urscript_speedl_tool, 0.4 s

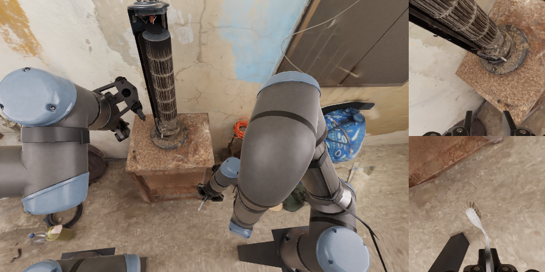R 68 889 219, -26 96 -13, 90 19 -39, 9. L -214 444 333, -4 85 53, 55 46 -70, 35. Camera 1303, 6 84 54, 100 -7 0

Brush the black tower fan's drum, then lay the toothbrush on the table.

speedl(in_tool([-0.003, -0.165, -0.163, 0.75, -0.26, 0.99]), a=5) # right
rq_move(255) # right
speedl(in_tool([0.147, 0.098, 0.105, 0.05, 0.05, 0.94]), a=5) # left
rq_move(155) # left
